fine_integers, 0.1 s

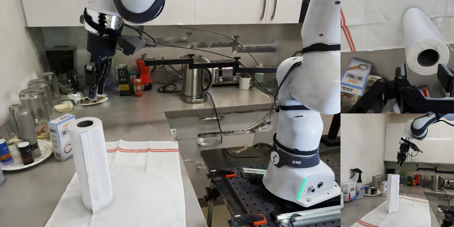R 133 557 576, 6 22 -97, -96 27 1, 48. Camera -520 463 795, 90 -16 -41, -18 -98 0
13346,55675,57557,-17776,23580,2130,4823

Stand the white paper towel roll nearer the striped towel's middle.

13160,55199,57178,-17807,23832,1856,4813
